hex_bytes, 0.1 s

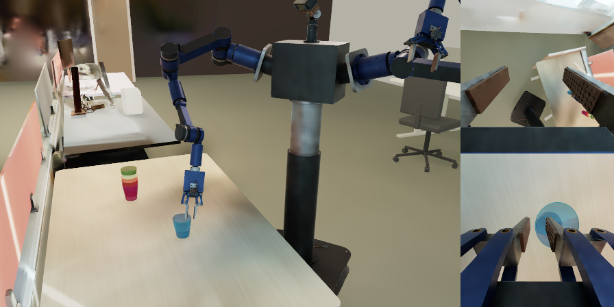R -161 800 1462, -10 93 -35, -99 -13 -8, 24. L 607 180 1301, -30 82 -49, -94 -35 0, 75. Base. Head -47 46. Camera 893, 0 34 94, 100 0 0

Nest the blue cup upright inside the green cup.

7ED7FB826800800800B24800800800800800800000800800800800800
